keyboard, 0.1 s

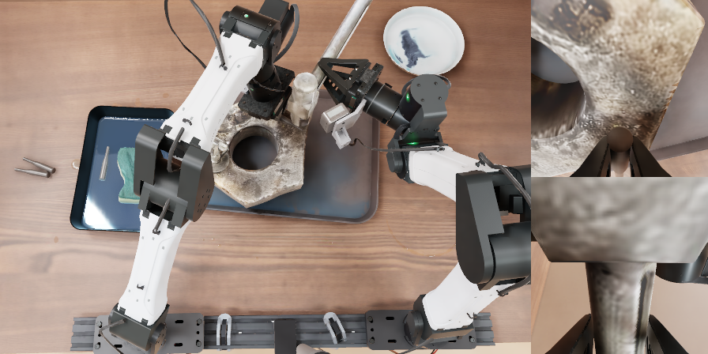R 108 696 417, -82 1 57, -1 -100 0, 31. L 27 799 379, 25 96 -12, 49 -2 87, 12. Camera 913, 0 95 30, 100 -1 0

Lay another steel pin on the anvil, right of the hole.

R> r1 x31 L> f4 x12
